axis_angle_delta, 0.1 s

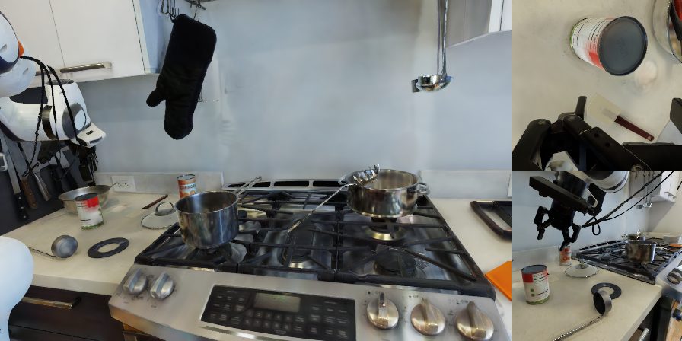R 442 504 182, 24 36 -90, 51 74 43, 81. Camera -10 -569 426, 76 60 -25, 60 -79 -9

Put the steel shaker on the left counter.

position: -0.5 -4.6 1.5; rotation: 0.37 0.34 -0.87 7.5; gripper: 8.0
